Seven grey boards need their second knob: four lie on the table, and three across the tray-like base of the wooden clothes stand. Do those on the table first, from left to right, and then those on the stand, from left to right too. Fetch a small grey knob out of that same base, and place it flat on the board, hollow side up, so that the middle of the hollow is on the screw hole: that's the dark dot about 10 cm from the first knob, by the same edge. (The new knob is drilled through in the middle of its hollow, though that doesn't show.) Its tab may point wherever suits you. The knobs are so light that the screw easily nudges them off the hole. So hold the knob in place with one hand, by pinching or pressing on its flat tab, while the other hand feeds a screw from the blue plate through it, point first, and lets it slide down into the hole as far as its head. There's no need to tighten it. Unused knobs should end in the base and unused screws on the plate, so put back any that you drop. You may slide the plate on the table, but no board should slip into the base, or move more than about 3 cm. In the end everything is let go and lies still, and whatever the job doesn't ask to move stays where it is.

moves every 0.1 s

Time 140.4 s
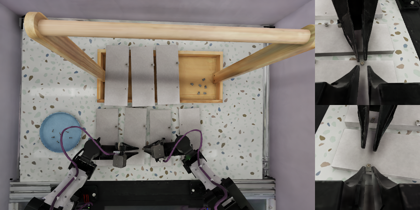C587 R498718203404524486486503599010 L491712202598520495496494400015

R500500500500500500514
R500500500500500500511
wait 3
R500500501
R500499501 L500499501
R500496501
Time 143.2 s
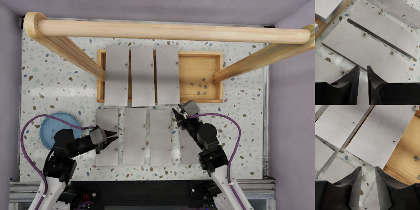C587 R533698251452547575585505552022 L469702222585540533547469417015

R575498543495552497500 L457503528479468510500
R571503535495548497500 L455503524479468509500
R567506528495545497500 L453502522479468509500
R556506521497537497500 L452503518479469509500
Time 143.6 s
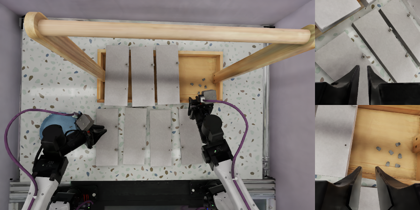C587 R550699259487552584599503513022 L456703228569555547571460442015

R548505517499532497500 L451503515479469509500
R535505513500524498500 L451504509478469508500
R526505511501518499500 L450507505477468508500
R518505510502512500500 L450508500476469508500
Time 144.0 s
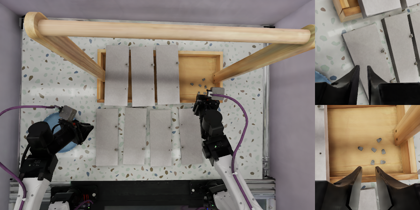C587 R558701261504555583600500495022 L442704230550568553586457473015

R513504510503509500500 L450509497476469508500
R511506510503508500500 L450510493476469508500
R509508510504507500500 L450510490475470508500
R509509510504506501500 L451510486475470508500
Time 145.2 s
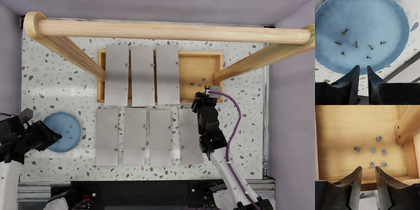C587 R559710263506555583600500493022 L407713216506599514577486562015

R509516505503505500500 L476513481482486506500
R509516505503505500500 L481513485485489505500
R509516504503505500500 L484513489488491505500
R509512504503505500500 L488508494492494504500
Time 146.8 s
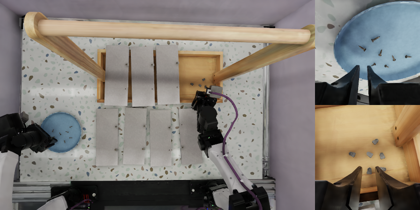C587 R561714266510551586599501488022 L400718211500600498569501572015

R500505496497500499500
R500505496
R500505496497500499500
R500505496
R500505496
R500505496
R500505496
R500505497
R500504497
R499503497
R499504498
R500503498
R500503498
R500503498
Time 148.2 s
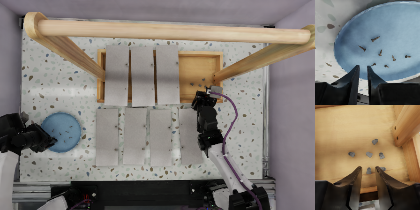C587 R561714266511551586599500487022 L400718211500600498569501572015

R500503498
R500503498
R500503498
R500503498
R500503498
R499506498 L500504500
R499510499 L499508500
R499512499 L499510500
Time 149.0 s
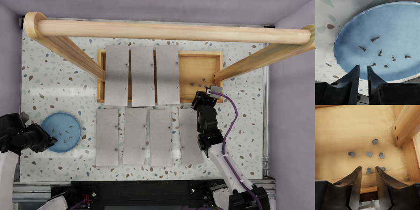C587 R561714266511551586599500487022 L400718211500600499569501572015

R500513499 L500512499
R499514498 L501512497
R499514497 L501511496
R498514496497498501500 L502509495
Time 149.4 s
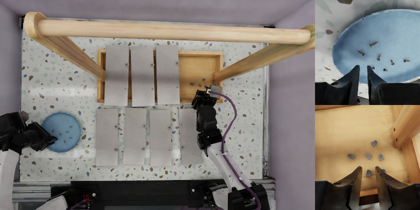C587 R561715267512549586599500486022 L400719212499600500569501572015

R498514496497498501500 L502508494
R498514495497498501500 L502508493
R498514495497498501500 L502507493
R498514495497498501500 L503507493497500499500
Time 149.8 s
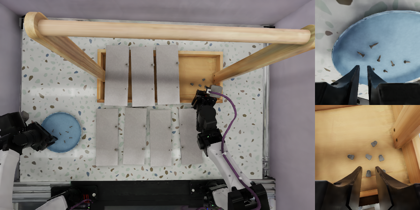C587 R561715267512549586599500486022 L400720212499600499569501572015

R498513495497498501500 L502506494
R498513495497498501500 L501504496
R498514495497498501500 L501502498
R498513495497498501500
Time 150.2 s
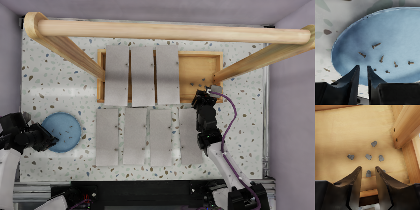C587 R561715267512549586599500486022 L400721211500600497569502572015

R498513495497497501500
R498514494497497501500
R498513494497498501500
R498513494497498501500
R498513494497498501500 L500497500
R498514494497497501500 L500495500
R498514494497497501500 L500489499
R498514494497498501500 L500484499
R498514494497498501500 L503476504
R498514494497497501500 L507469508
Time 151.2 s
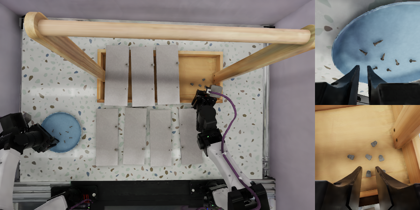C587 R561715267512549586599500486022 L401720210501600496569503572015

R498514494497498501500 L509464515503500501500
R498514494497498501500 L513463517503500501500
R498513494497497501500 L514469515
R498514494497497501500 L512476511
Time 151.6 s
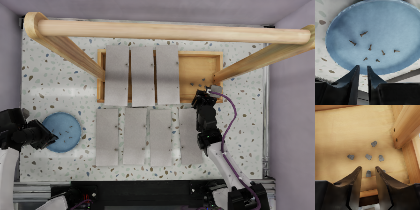C587 R561715267512549586599500486022 L403713215500600498570502572015

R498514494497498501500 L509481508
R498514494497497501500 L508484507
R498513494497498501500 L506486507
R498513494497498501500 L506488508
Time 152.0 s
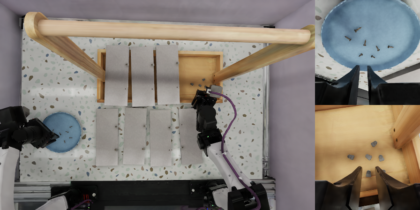C587 R561715267512549586599500486022 L405711216500600498569502572015

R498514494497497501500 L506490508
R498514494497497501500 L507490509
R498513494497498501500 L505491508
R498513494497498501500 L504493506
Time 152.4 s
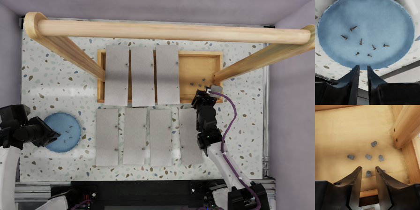C587 R561715267512549586599500486022 L407710218500600498569502572015

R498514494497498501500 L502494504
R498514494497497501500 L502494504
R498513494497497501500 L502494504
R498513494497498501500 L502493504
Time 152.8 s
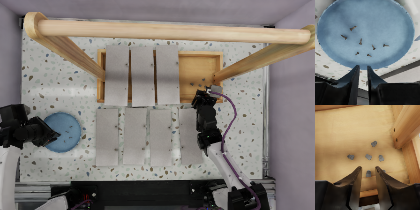C587 R561715267512549586599500486022 L407709218500600498569502572015

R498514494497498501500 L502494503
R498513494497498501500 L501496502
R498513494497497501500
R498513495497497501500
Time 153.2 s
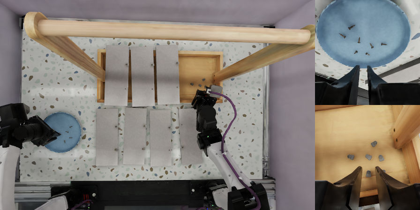C587 R561715267512549586599500486022 L407708219500600498569502572015

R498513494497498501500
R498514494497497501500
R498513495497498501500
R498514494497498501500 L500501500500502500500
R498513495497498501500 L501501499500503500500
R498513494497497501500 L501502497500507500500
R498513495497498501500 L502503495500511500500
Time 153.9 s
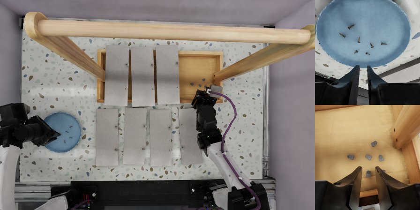C587 R561715267512549586599500486022 L407708219500600498570502571015

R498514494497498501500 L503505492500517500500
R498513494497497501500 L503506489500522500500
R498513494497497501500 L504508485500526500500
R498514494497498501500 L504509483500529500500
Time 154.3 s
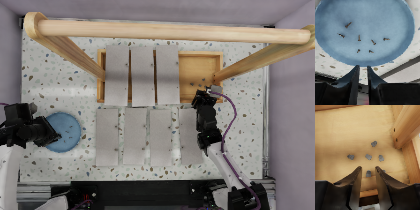C587 R561715267512549586599500486022 L408710216500600495582502558015

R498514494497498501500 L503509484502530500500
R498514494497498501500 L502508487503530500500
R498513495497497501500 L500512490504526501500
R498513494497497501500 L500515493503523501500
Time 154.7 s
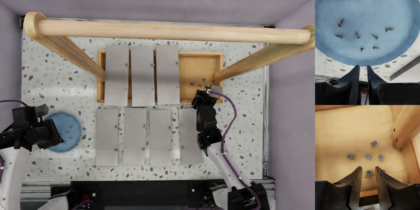C587 R561715267512549586599500486022 L409712212500600495593502536015

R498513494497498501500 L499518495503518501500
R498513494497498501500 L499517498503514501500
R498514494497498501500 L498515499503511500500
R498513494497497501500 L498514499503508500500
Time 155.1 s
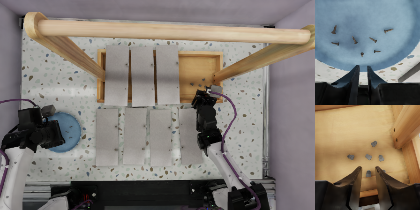C587 R561715267512549586599500486022 L409716212500600496597501524015

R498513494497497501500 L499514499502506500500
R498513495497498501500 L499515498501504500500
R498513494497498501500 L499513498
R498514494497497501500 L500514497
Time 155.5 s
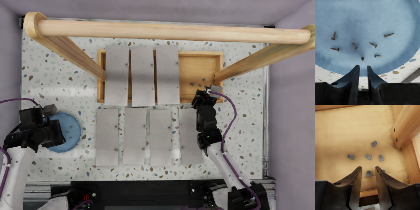C587 R561715267512549586599500486022 L409718213500600498598501522015

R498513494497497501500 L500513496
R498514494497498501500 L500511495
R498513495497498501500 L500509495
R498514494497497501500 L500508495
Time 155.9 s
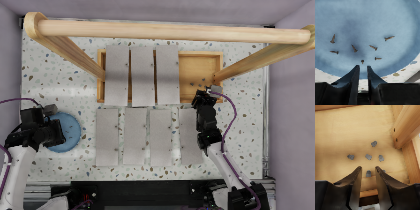C587 R561715267512549586599500486022 L409719213500600498598501522015

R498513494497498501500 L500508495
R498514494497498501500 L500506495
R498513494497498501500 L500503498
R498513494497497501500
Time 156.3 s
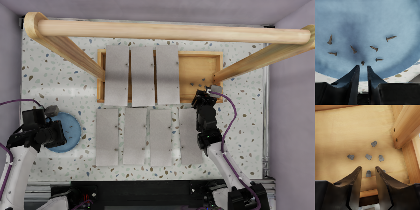C587 R561715267512549586599500486022 L409721212500600498598501520015

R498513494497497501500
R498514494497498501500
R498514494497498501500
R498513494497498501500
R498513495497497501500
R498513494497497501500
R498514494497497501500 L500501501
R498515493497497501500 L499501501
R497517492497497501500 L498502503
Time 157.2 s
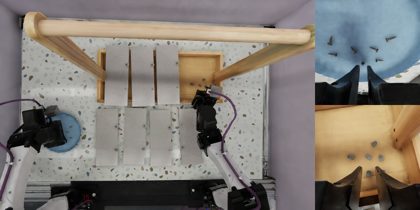C587 R561715267512549586599500486022 L409721212500600498598501520015

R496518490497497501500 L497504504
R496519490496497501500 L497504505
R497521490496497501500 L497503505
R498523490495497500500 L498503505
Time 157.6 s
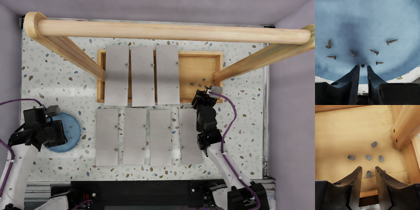C587 R561715267512547587599501486022 L409723212500600497598501520015

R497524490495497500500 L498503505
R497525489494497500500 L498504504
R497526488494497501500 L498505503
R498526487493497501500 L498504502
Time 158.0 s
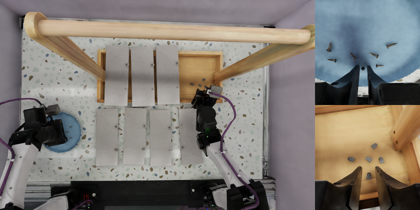C587 R561715268513546588599501485022 L409724213500600498598501519015

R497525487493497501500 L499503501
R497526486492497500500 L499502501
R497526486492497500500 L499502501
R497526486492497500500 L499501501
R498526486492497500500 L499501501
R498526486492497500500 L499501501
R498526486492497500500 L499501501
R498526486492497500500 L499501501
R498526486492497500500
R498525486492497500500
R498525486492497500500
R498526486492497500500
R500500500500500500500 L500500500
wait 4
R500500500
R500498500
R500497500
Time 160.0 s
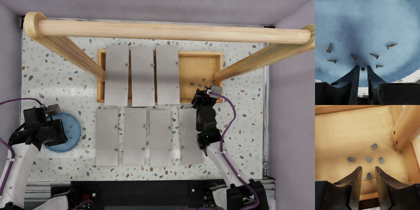C587 R562715268513546588599501485022 L409724213500600498598500519015

R499495501499500500500
R499493503498499500500
R498491507495499500500
R497489511493498500500
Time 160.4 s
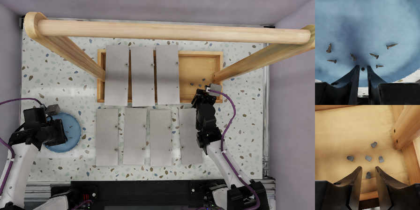C587 R562716267514552585599498485022 L409724213500600498598500519015

R495488516489497501500
R494488521488496502500
R493486526486495504500
R492483530485495505500
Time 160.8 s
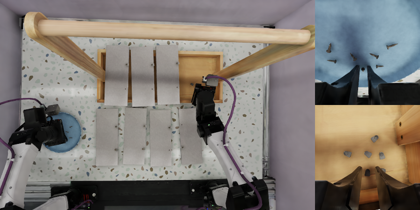C587 R562719268514571569599492488022 L409724213500600498598500519015

R491478530486495506500
R491475529486495507500
R492475521486495507500
R494477517485496508500
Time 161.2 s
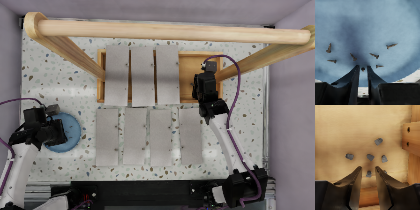C587 R561719270511587548599492492022 L409724213500600498598500519015

R495479511485497508500 L500501500
R496480508485497508500
R497480504485498509500
R497481502486498509500
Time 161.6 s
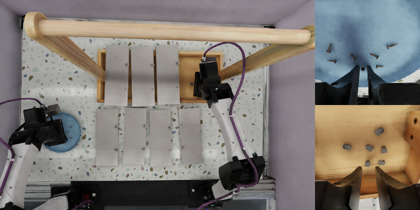C587 R561718266508597522600493494022 L409724213500600498598500519015

R497481502488499509500
R497483502490499508500
R496486506494499508500
R496489510498499508500
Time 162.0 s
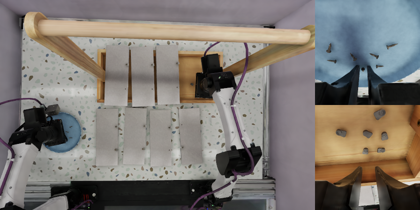C587 R562717260505600500600496494022 L409724213500600498598500519015

R496493515503499507500
R496496521507499507500
R496499523509498506500
R496501523509498505500
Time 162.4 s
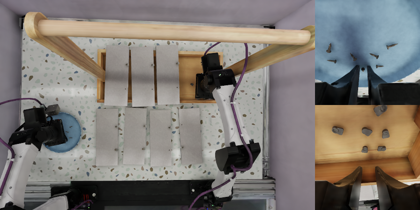C587 R562718259503600495600496494022 L409724213500600498598500519015

R496501524510498505500
R496502525511498505500
R496502525511499505500
R496503525511499505500
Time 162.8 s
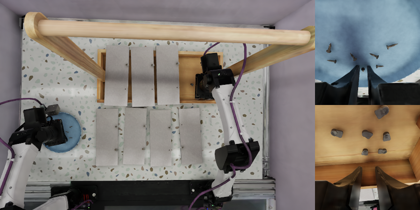C587 R562719259503600494600496494022 L409724213500600498598500519015

R496503525511499505500
R496503525512499505500
R496501526512499505500
R496500526512499505500
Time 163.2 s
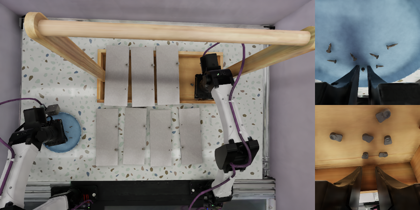C587 R562721259503600494600496494022 L409724213500600498598500519015

R496497526512499505500
R496497526512499505500
R496497526512499505500
R496497526512499505500
R497497525511499504500
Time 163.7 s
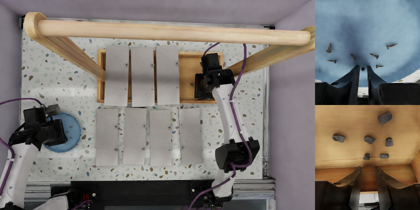C587 R561721260500600496600500494022 L409724213500600498598500519015

R497497522510499502500
R498496519509499501500
R498496515507499500500
R498496511506499500500
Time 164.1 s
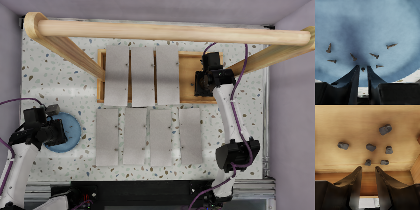C587 R561722263499600501600501495022 L409724213500600498598500519015

R499495507504500500500
R499495504
R499495501
R499495500
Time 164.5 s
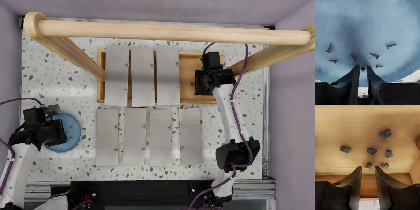C587 R561722264498600503600502495022 L409724213500600498598500519015

R499495500
R499495500
R499495500
R499495499
R500495500
R500496500
R500498500
hold
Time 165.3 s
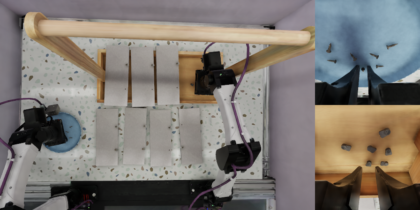C587 R561721265498600504600502495022 L409724213500600498598500519015

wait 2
R500502500
R499503500
R498505500
R498507500
R499509499
R499511499
R499512499
R499513498
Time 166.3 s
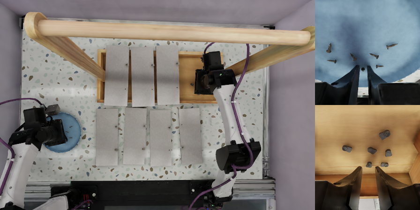C587 R561721266498600506600502495022 L409724213500600498598500519015

R499513496
R500513495
R500513494497500499500
R500512495497500499500
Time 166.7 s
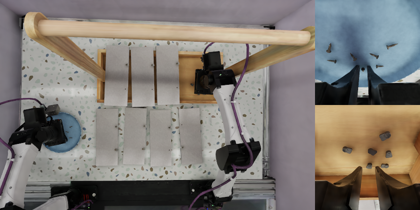C587 R561721266498600506600502495022 L409724213500600498598500519015

R500511495497500499500
R500510495
R500509496
R501508497
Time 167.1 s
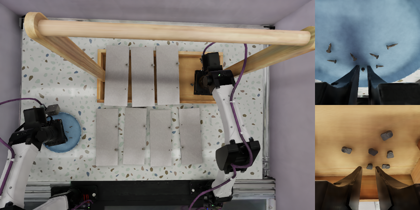C587 R561722265498600505600502495022 L409724213500600498598500519015

R501506499
R501505499
R501505499
R500505499
R500505499
R500502500
